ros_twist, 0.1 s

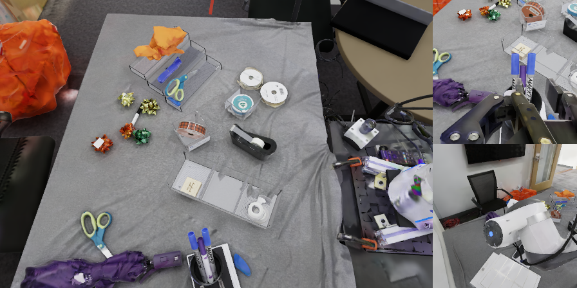R 561 273 257, 31 -77 -56, -94 -35 -4, 32. Camera 555 261 852, 3 -45 -89, -100 -6 0

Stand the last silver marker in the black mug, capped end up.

twist: {linear: {x: -0.001, y: 0.000, z: 0.023}, angular: {x: 0.00, y: 0.00, z: 0.00}}
gripper: {position: 0.032}
